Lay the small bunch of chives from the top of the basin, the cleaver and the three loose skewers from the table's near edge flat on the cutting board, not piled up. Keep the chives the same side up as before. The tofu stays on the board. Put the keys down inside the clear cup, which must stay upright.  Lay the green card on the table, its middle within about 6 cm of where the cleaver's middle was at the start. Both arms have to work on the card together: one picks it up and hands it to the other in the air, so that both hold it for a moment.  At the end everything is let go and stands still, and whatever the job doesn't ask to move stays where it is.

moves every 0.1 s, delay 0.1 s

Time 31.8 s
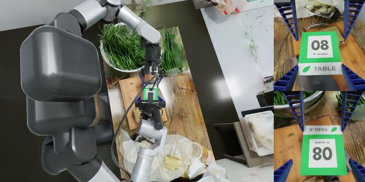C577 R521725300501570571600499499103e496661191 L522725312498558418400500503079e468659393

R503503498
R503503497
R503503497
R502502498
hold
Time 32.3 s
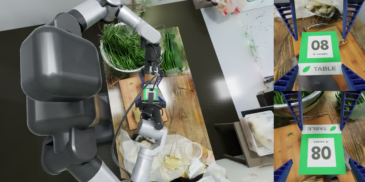C577 R522725299501570571600499499103e496661191 L522725312498558418400500503079e468659393

hold
R500501500500500500494
R500500500500500500494
R500500500500500500488
R500500500500500500488
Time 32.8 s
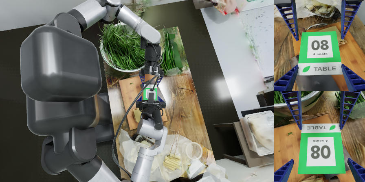C577 R522726299501571571600499498098e496661191 L522725312498558418400500503079e468659393

R500500500500500500488
R500500500500500500488
R500500500500500500488
R500500500500500500488
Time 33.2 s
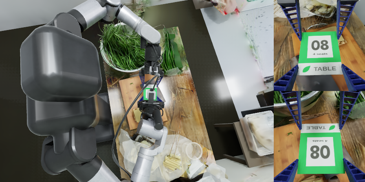C577 R522726299502571571600499498081e496661191 L522725312498558418400500503079e468659393

R500500500500499500488
R500500500500499500494
R500500500500500500494
R499500501500500500494
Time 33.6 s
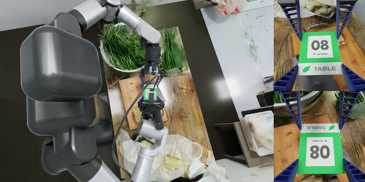C577 R522726299501571571600499499079e496661191 L522725312498558418400500503079e468659393

R499500501500500500504
hold
hold
L500500500500500500526
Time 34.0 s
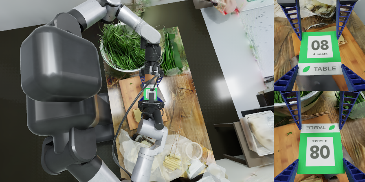C577 R522726299502571571600499499079e496661191 L522725312498558418400500503079e468659393

L500500500500501500526
L500500500500500500518
hold
hold
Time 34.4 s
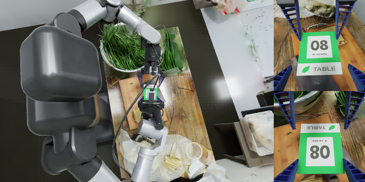C577 R522726299502571571600499498079e496661191 L522725312497558418400500503103e468659393

hold
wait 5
R504500489 L499496512
R508500479500501500500 L497493524
R516506478499509500500 L496489530
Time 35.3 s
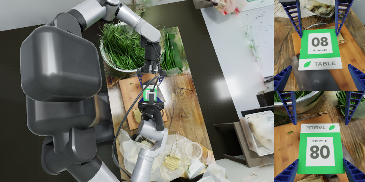C577 R522726297501570571600499499079e496661190 L522724315498558418400500503103e466658394

R520511484499515501500 L496487528
R520513488500518501500 L497484527
R521513489500519500500 L496482526
R518512491500518501500 L498489515
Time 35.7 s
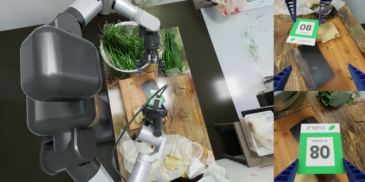C577 R531730290516571568597500477079e491662187 L520718327498558418400500503103e462653399

R518512492499519501500 L499497504
R519513491499519501500
R518513492500519501500
R520514489499519501500
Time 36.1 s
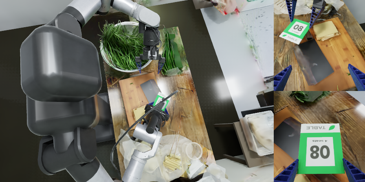C577 R539735287533572561587500452079e486670189 L520716330498558418400500502103e461651400

R520515488499520501500
R522516486499520501500
R520517487499520502500
R521517486498520502500
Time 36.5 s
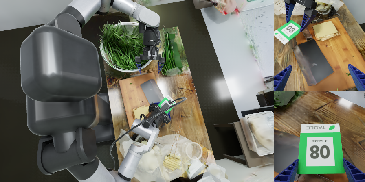C577 R547740284549572549571501429079e481679196 L520716330498558418400500503103e461652400

R520517487498520502500
R520517486498520501500
R519517486499520501500e492518528
R519518486499520502500
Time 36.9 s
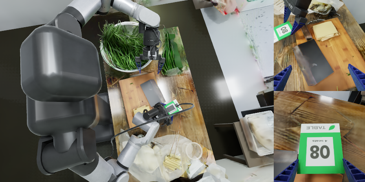C577 R555745280560573533548500412079e478686206 L520716329498558418400500503103e461652400

R519518485498520502500
R518518487498518502500
R515519489499516502500
R510520490499510501500
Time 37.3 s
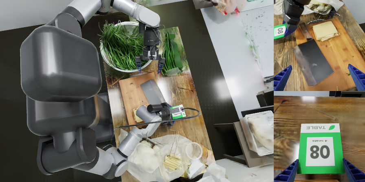C577 R562750277565574517525500403079e477691216 L520716329498558418400500503103e461652400

R505520493499505501500
R503517494499504501500
R502513496
R501511496
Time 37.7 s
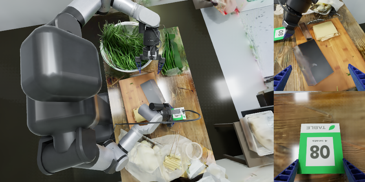C577 R565757275565575510515500401079e477692221 L520716329498558418400500503103e461652400

R501511496
R500511497
R499510497e505498498
R499510498e506497498
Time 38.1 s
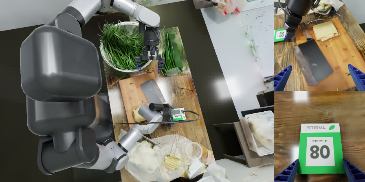C577 R565760275565575510514500401079e477692222 L520716329498558418400500503103e461652400

R501508497
R500505497
R500503496
R500503497
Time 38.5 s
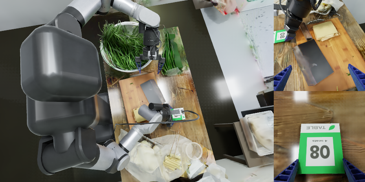C577 R565762275565575510514500401079e478692222 L520716329498558418400500503103e461652400

R500503497
R500503497
R500502498
R500501498
hold
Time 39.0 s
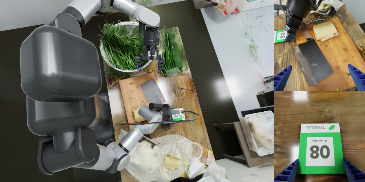C577 R565762275565575509514500401079e479692222 L520716329498558418400500503103e461652400

R500501499500500500525
R500500500500500500525
R500500500499500500516
R500500500
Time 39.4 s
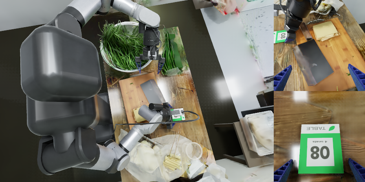C577 R565762274565575509514500401101e479692222 L520716329498558418400500503103e461652400

hold
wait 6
R494487499
R487474498
R484467500503497497460
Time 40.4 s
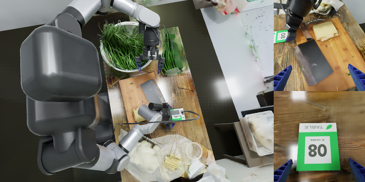C577 R564761273565576507513498401103e478692221 L520716329498558418400500503103e461652400

R482468499504495495460
R478472494504492493460
R477472494505490490475
R475475493505489489488
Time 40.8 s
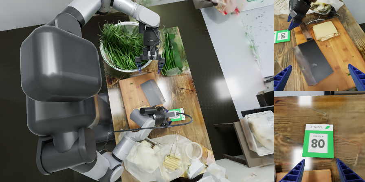C577 R556748271570570516521501402053e470690209 L520716329498558418400500503103e461652400

R474475494505488489500
R473475493505488490500
R473474492505489490500
R474474491505489489500
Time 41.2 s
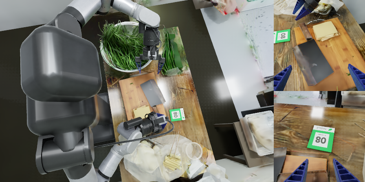C577 R546739267576557532538502407046e456684193 L520716329498558418400500503103e461652400

R474475492506489490500
R472478490505491491500
R472479489504492491500e455478491
R470482489504493493500
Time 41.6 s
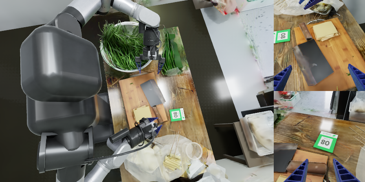C577 R536730262577543547551502414046e441674183 L520716329498558418400500503103e461652400

R471483487503495493500
R470486488503497495500
R469488487503498496500
R470489487502499496500
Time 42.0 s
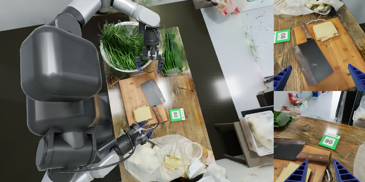C577 R523725257577534554557501418046e422666185 L520716329498558418400500503103e461652400

R470492486501501497500
R469494486
R468495486500502498500
R469496485500503498500
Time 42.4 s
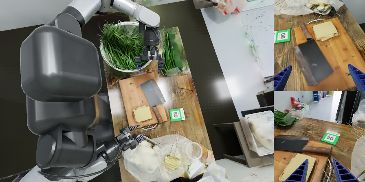C577 R510722252578530554557500418046e405658194 L520716329498558418400500503103e461652400

R468500484500504500500
R468501484500504501500
R467500484500503500500
R467500484500503500500
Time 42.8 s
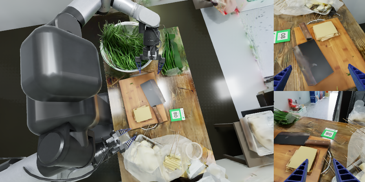C577 R498721246581528551554499416046e394650205 L520716329498558418400500503103e461652400

R467501484500504501500e488479514
R468501484500504500500e491480511
R467501485500503500500
R467501485500503501500
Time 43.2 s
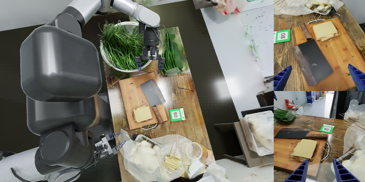C577 R485721240584527548550499413046e389643212 L520716329498558418400500503103e461652400

R467501484500504501500
R467501484500504500500
R467501484500504500500e498489501
R470508484500504500500e500497498
